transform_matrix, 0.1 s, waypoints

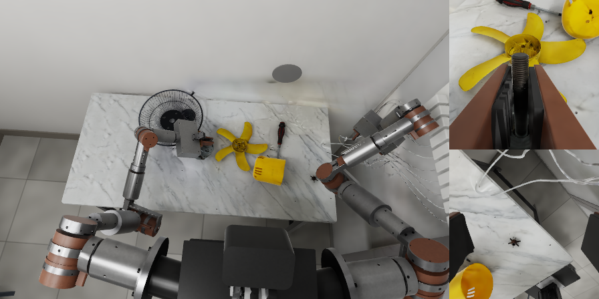R 464 -445 220, 2 2 -100, -71 -70 -3, 72. L 485 140 111, 19 -82 -54, -97 -23 0, 9. Camera -24 54 1246, 39 2 -92, 6 -100 1
right matrix: 0.704 -0.709 0.024 0.464 -0.710 -0.704 0.022 -0.445 0.001 -0.033 -0.999 0.220; gripper: 0.072
left matrix: 0.123 -0.974 0.191 0.485 -0.526 -0.227 -0.820 0.140 0.842 0.000 -0.540 0.111; gripper: 0.009

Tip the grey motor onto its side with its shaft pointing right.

right matrix: 0.705 -0.708 0.025 0.465 -0.709 -0.705 0.023 -0.444 0.001 -0.033 -0.999 0.221
left matrix: 0.130 -0.972 0.195 0.479 -0.522 -0.234 -0.820 0.141 0.843 0.005 -0.538 0.119; gripper: 0.000
